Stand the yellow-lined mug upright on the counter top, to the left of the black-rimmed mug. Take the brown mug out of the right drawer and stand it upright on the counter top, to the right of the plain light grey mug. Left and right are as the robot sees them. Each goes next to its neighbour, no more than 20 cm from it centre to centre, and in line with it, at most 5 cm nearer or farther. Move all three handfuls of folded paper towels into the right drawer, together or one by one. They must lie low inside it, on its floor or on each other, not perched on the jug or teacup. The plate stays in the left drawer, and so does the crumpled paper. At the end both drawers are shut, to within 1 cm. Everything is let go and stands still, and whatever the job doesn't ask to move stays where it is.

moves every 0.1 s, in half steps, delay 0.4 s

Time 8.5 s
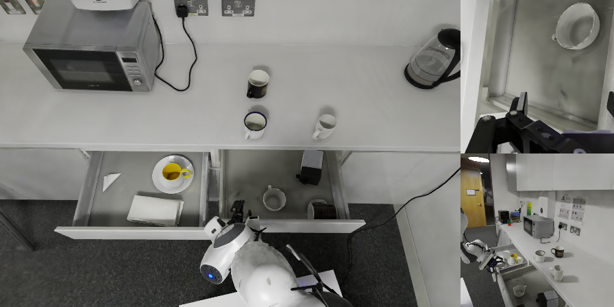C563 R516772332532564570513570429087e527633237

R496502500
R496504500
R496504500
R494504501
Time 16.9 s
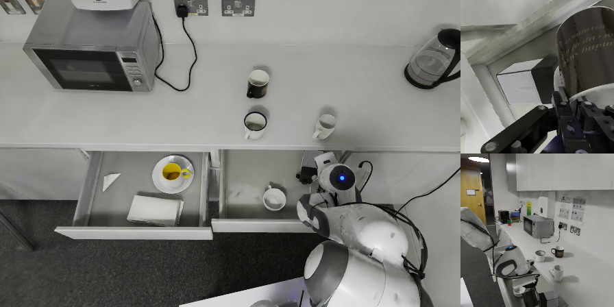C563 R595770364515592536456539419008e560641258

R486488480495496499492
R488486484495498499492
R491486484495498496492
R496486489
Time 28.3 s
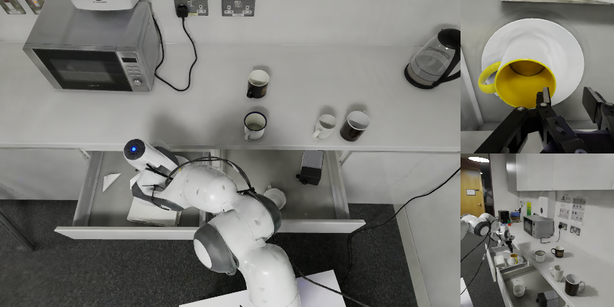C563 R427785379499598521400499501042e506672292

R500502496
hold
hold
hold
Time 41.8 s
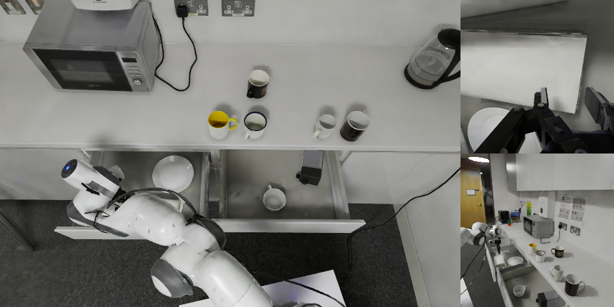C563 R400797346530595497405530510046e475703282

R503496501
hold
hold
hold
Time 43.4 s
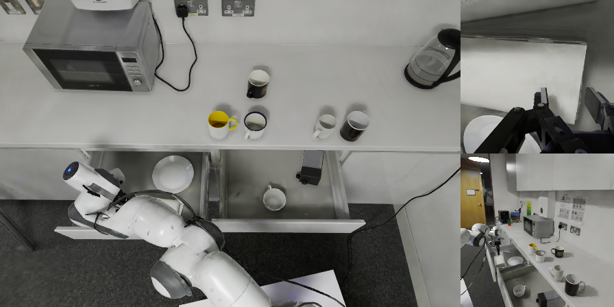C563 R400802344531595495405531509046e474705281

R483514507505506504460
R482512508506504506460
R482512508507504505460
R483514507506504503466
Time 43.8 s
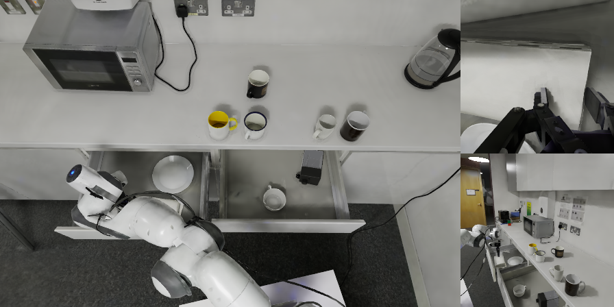C563 R401806343531595494406532509046e474707281

R490516503505504501475
R497520502503502501484
R498508501503502501491
R499496498503502501491
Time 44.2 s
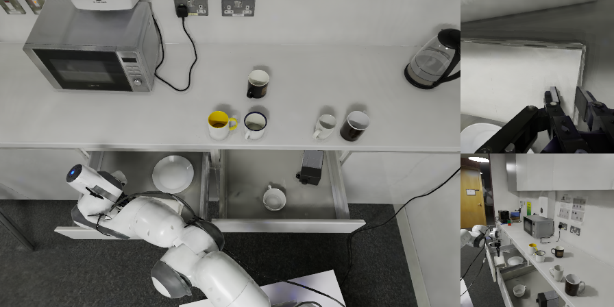C563 R399805344530595495405530510016e474707281

R500476496503502501491
R502458492
R511426487
R520398482
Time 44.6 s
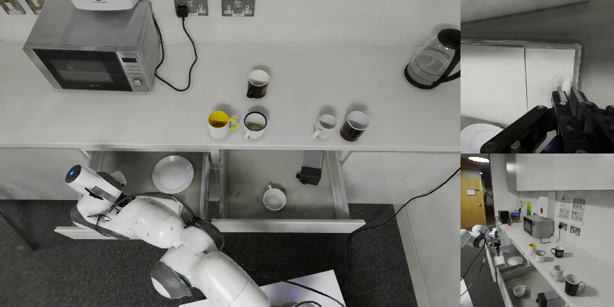C563 R399806344529595496405530511009e474707281

R540370486
R561352486
R585346491499494498491
R603348491496488498491
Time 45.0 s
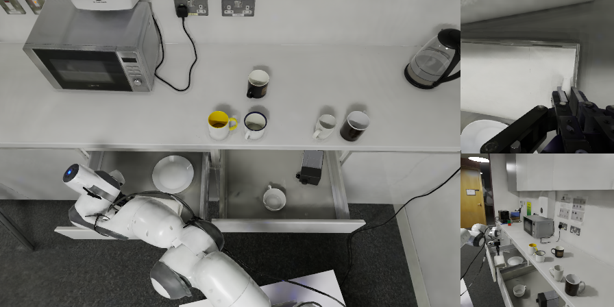C563 R398799344529596497405529512009e475701281

R619358494496476498491
R629370495496468498491
R634380497496462498491
R631388499497458499491
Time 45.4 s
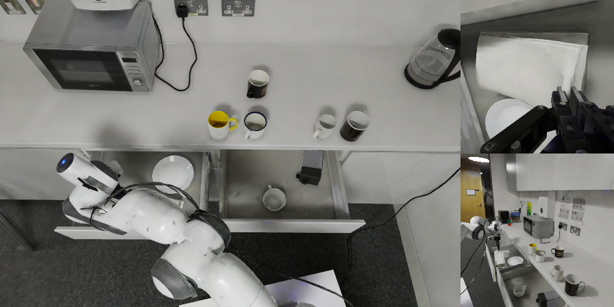C563 R405779346528596498405528512009e481684280

R614406497498460501491
R597422493500464500491
R563452485501474502491
R535474480501482502491
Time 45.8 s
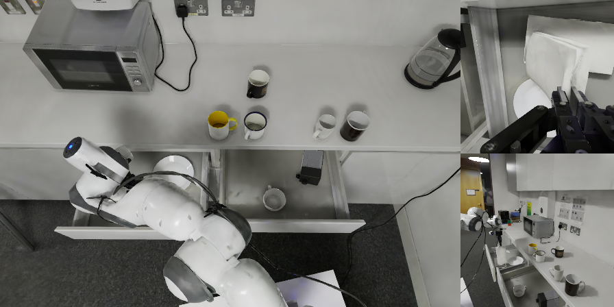C563 R422760350529596500404529497009e492666278

R516490479501488502491
R505498481501492502491
R504498486501492502491
R501496490501494502491
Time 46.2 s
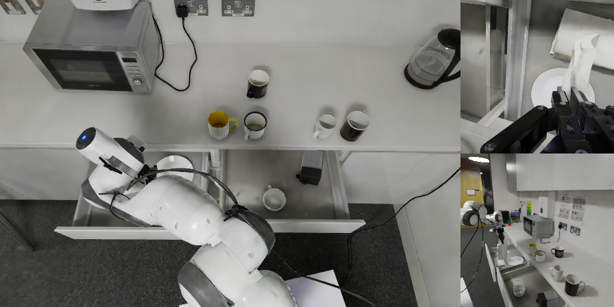C563 R433750352529596503405529486009e500656274

R503492494
R504490495
R504494500
R503498501
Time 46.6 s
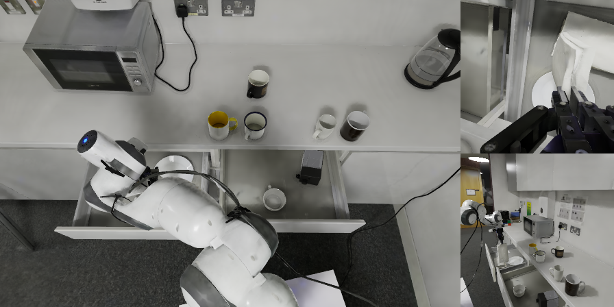C563 R433751350529596503406529484009e502654272

hold
R499502503
R498502504
R499502505
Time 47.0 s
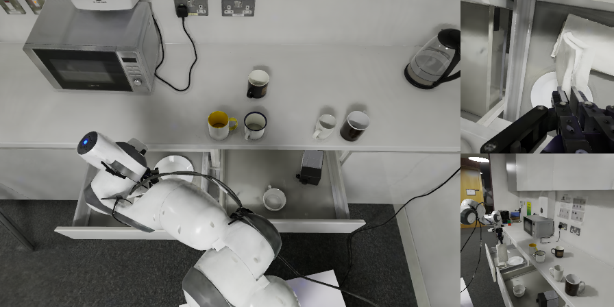C563 R434750349528596504406528483009e503652272

R499502505
R499502505
R498502504
R498502504
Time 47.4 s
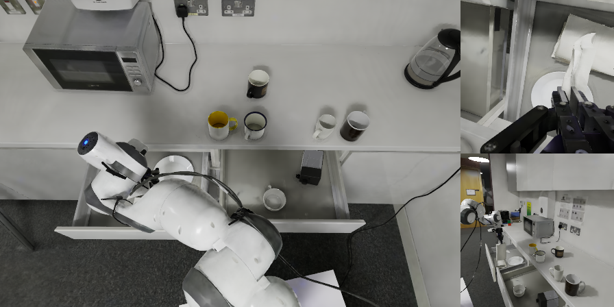C563 R434750349528596504406528483009e503652271

R497502502
R497502502
R497502502
R497502502
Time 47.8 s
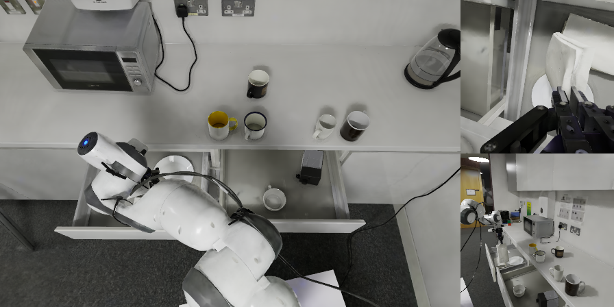C563 R434750349528596504406529483009e503652271

R497500502
R497500502
R497498502
hold
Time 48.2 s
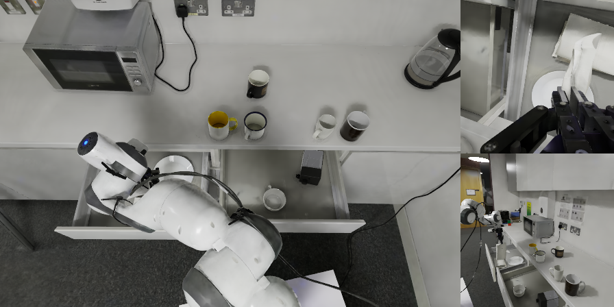C563 R434750349529596504406529483009e503652271

hold
hold
hold
hold
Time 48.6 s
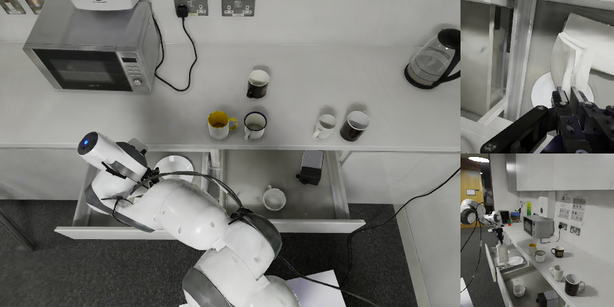C563 R434750350528596504406529483009e503652272

hold
hold
hold
hold
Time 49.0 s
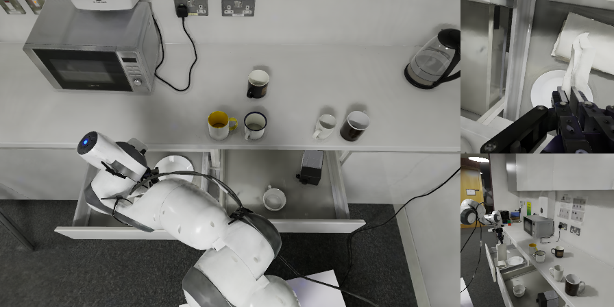C563 R434750350528596504406528483009e503653272

hold
hold
hold
hold
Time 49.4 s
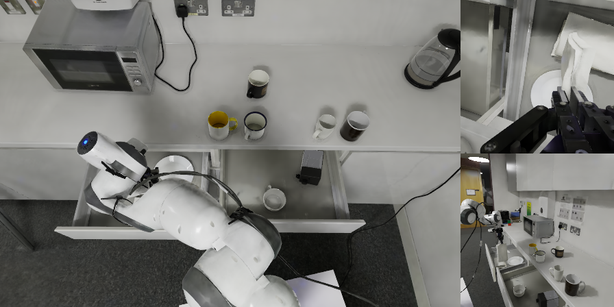C563 R434750350528596504406528483009e503653272

hold
hold
hold
hold
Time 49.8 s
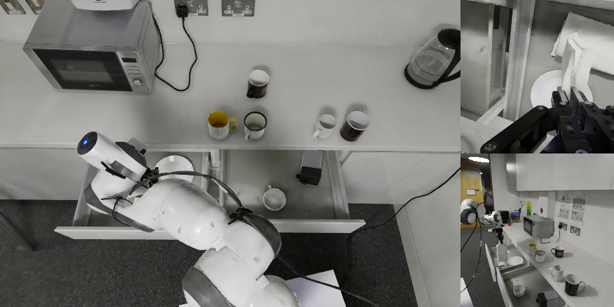C563 R433750350528596504406528483009e503653272

hold
hold
hold
hold
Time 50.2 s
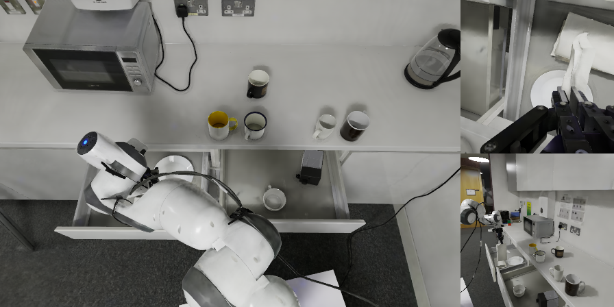C563 R433750350528596504406528483009e503653272

hold
hold
hold
hold
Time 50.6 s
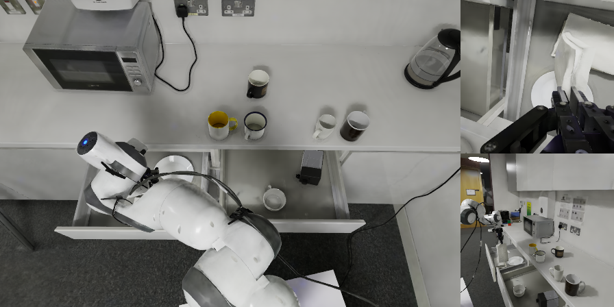C563 R434750349528596504406529483009e503653272

hold
hold
hold
hold
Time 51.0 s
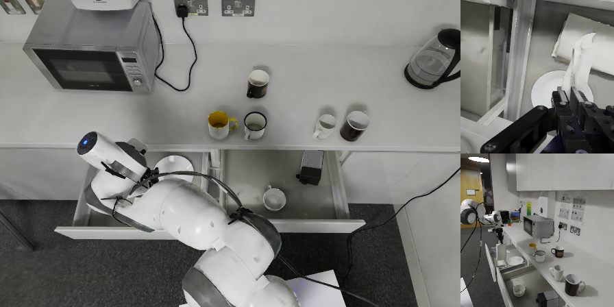C563 R434750349528596504406529483009e503653272

hold
hold
hold
hold
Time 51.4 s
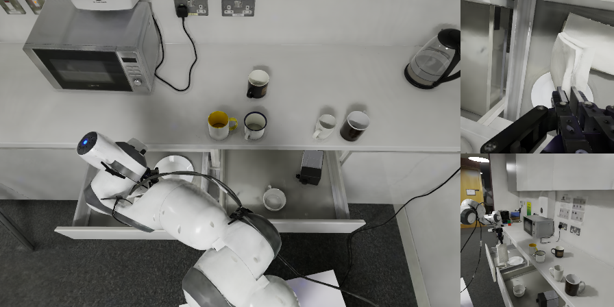C563 R434750349528596504406529483009e503653272

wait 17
R522496510500488500491
R543492519500476500491
R579486533499456503492
R609480541498442504492
R630476545499432505491
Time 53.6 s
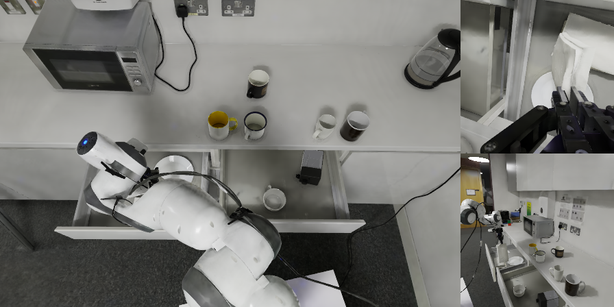C563 R434750350529596504406529482009e504652271

R640474544499426505492
R642476538500424504492
R642478534500422504492
R642484534501422506492
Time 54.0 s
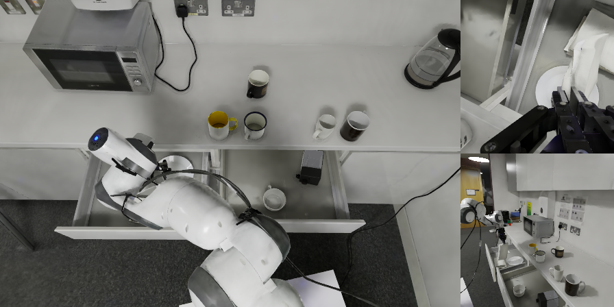C563 R445747357527596509413529461009e509648269

R640488535501424506492
R636496535500428507492
R630500538500432507492
R625506541500436507492
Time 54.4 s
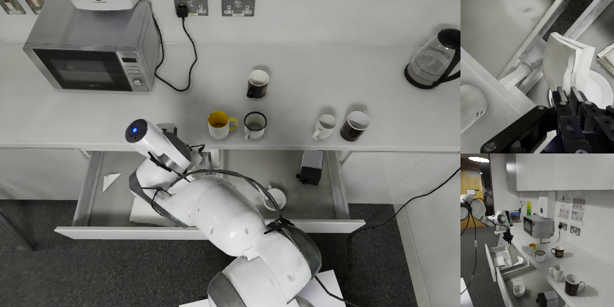C563 R466743367522596517433527431009e519642264

R620510544500438507492
R617514548501440509492
R615516552502442508492
R604542533502448508492
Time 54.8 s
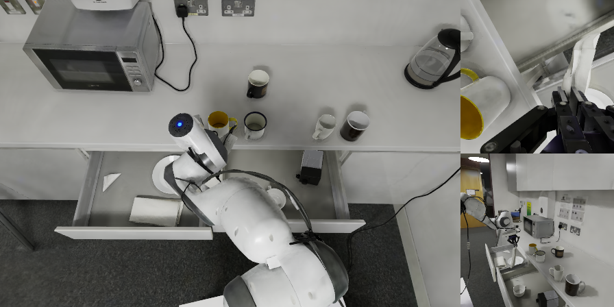C563 R488743375514597521460525412009e526639260

R592568516502452508492
R555602483504466507492
R525622456504480507492
R502632435503488505492
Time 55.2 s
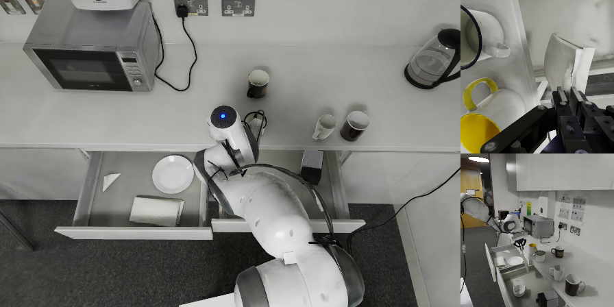C563 R508744382507597522486523404009e531639261

R493632423505494504492
R497628423506496503492
R500628424506498503492
R500630428506500503492
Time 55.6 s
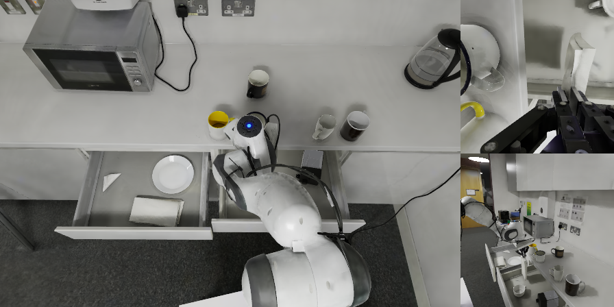C563 R515761378502598522498522402009e533640264

R499632434506500503492
R497636442505502504492
R493640448505502504492
R493626460505502504492
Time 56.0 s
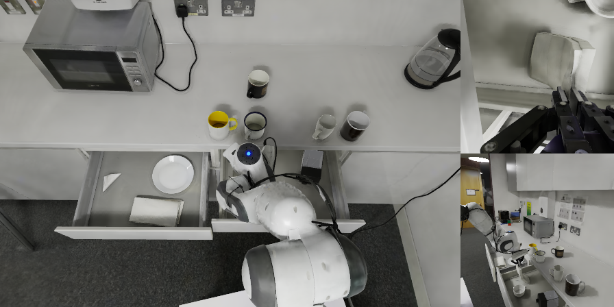C563 R515781367502598522501522402009e533643270

R493614467505500504492
R493594479505500504492
R493578488506500506492
R495548499506502506492
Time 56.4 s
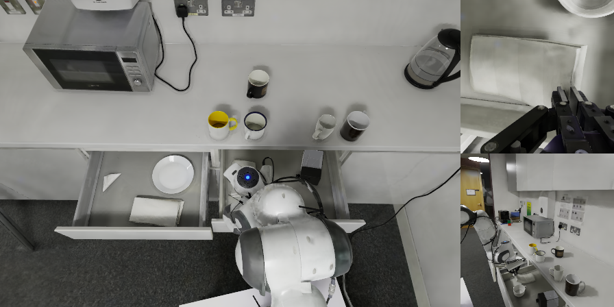C563 R516801358502598522501522402009e529650279

R494526506505502504492
R495510507505502504537
R495510507505502504537
R497510506505502504536
